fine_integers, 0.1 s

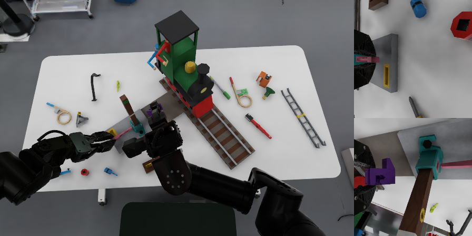R 524 69 78, 74 15 -66, 56 40 72, 28. L 416 234 53, 42 -57 -71, 80 59 0, 11. Camera 161 -12 856, 39 1 -92, 0 -100 -1
52433,6862,7838,12399,20681,7443,2780,41597,23395,5276,10821,21504,-4523,1081

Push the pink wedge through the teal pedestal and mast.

52443,6851,7832,12380,20677,7432,0,41987,22993,5379,10823,21467,-4542,0
